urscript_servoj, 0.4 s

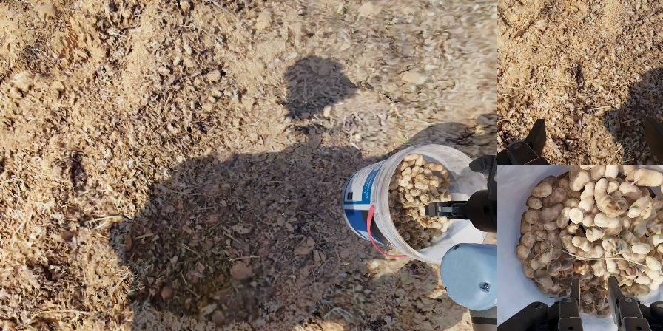R joints -99 -89 -107 -74 90 -7, 442 -484 262, 0 0 -100, -6 -100 0, 27. L joints -46 -54 -110 -86 71 39, 372 338 461, 46 -1 -89, 1 -100 2, 88. Camera 456 7 868, 13 -14 -98, -2 -99 14
servoj([-1.7325, -1.5578, -1.8661, -1.2885, 1.5794, -0.1163]) # right
rq_move(177) # right
servoj([-0.7951, -0.9411, -1.9230, -1.4954, 1.2370, 0.6848]) # left
rq_move(0) # left

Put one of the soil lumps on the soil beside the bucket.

servoj([-1.7244, -1.5590, -1.9038, -1.2486, 1.5794, -0.0870]) # right
rq_move(178) # right
